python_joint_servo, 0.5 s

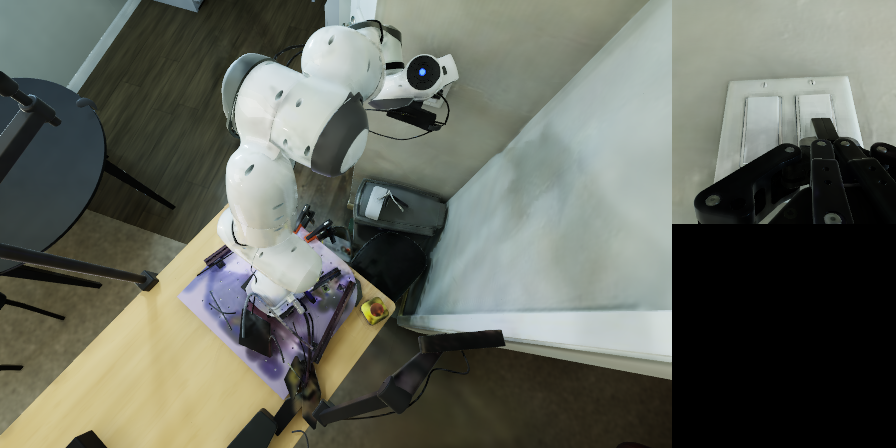R joints 4 14 1 -126 52 172 -60, 668 23 206, 55 16 -82, -28 96 0, 1. Camera -20 -206 1028, 22 18 -96, 64 -77 0
arm.servo_j([0.075, 0.236, 0.019, -2.205, 0.909, 3.004, -1.041])
arm.gripper.move(0.001)

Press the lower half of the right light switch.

arm.servo_j([0.061, 0.217, 0.031, -2.227, 0.936, 3.006, -1.071])
arm.gripper.move(0.000)
